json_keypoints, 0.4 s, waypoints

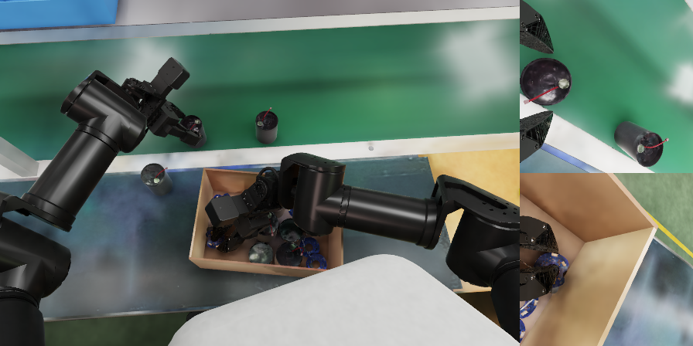R 312 116 31, -24 55 -80, 92 39 0, 17. L 613 175 64, 27 -40 -88, -82 -57 0, 74. Camera 148 28 861, 38 -2 -93, -7 -100 0
{"right": {"points": [340.0, 50.0, 127.2, 294.8, 109.3, 31.3, 328.6, 123.7, 31.3]}, "left": {"points": [580.2, 222.6, 168.6, 574.8, 148.0, 63.7, 651.5, 201.9, 63.4]}}

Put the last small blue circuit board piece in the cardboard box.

{"right": {"points": [337.5, 49.6, 118.0, 295.8, 110.4, 22.0, 324.4, 122.2, 22.1]}, "left": {"points": [579.9, 223.2, 168.2, 574.2, 148.6, 63.2, 651.6, 202.7, 63.0]}}
